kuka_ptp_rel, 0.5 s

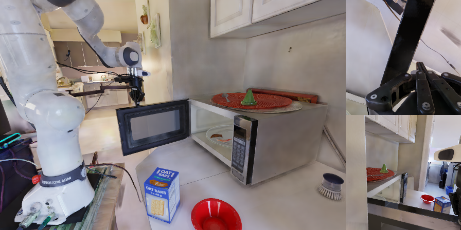R joints 49 -6 14 -132 2 124 24, 220 438 291, -3 -2 -100, -64 77 0, 0. Camera 301 -510 491, 13 95 -27, 99 -15 -4

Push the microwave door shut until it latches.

PTP_REL {A1 0.31, A2 0.06, A3 -0.24, A4 0.01, A5 -0.20, A6 0.09, A7 0.33}
